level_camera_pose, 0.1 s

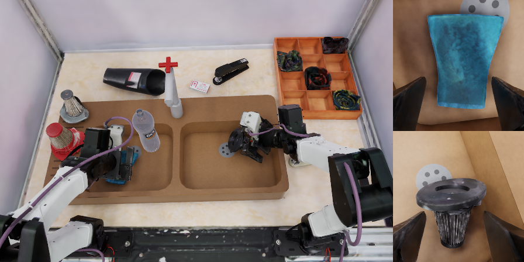R 115 908 470, -77 54 35, 31 -17 94, 74. L -300 928 391, 6 86 51, 99 2 -15, 83. Camera 964, -4 87 49, 100 5 0
R529727368423554535531483594074 L425732348506586551599502485083

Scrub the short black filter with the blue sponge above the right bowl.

R528729368425556535532484593075 L425735347507587549599501484083
